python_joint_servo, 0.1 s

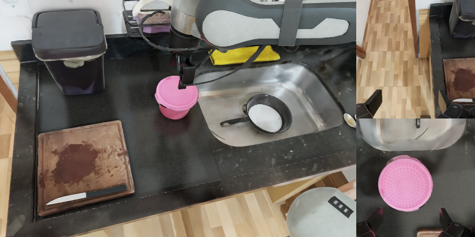R joints 112 -53 -90 -123 -57 110 139, 529 -196 345, -1 0 -100, -100 1 1, 88. L joints 6 -62 4 -162 1 126 9, 346 361 542, 45 1 -89, -2 -100 -2, 88. Camera 71 -3 864, 51 -25 -83, -26 -96 13
right.servo_j([1.958, -0.924, -1.564, -2.143, -1.001, 1.913, 2.421])
right.gripper.move(0.088)
left.servo_j([0.113, -1.085, 0.070, -2.819, 0.023, 2.195, 0.152])
left.gripper.move(0.088)

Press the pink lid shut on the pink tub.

finish()
